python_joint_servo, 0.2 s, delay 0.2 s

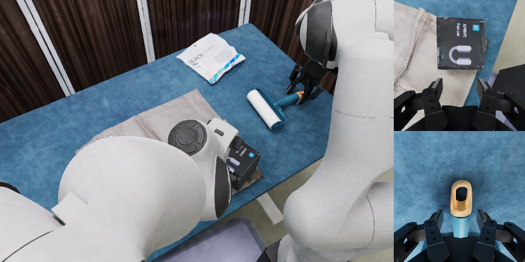R joints -22 38 -19 -107 37 121 -19, 468 -556 25, 0 43 -91, -100 0 0, 52. L joints -29 -4 -31 -157 -37 175 -6, 274 -130 145, 16 -33 -93, -89 -45 0, 52. Camera -53 94 903, 51 -25 -83, -44 -90 0
right.servo_j([-0.391, 0.671, -0.329, -1.866, 0.637, 2.105, -0.334])
right.gripper.move(0.052)
left.servo_j([-0.511, -0.071, -0.536, -2.747, -0.647, 3.047, -0.099])
left.gripper.move(0.052)

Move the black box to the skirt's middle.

right.servo_j([-0.390, 0.662, -0.331, -1.874, 0.636, 2.108, -0.333])
left.servo_j([-0.506, -0.077, -0.537, -2.749, -0.640, 3.042, -0.104])
